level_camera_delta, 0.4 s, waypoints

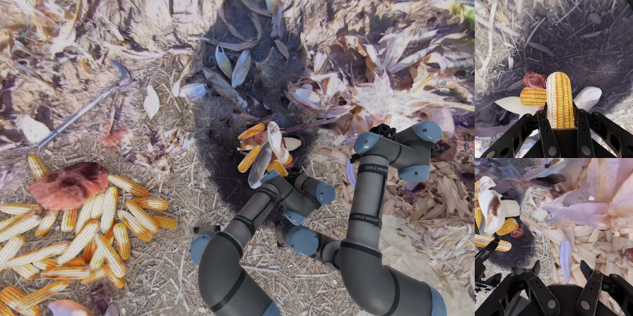R 587 919 152, -12 98 -15, 99 14 8, 87. L 267 1046 106, -29 90 33, -76 0 -65, 52. Camera 1144, 4 98 17, 100 -4 0

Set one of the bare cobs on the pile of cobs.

R500500500500500500501 L501394500500500500460
